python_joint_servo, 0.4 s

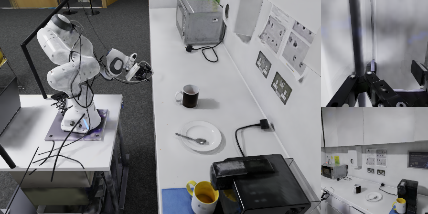R joints -47 -66 125 -142 39 187 -30, 357 410 -94, 80 3 -60, -60 -2 -80, 60. Camera 409 -950 819, 1 75 -66, 100 -1 0
arm.servo_j([-0.813, -1.145, 2.190, -2.474, 0.676, 3.271, -0.530])
arm.gripper.move(0.060)

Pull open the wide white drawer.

arm.servo_j([-0.819, -1.070, 2.212, -2.491, 0.664, 3.262, -0.556])
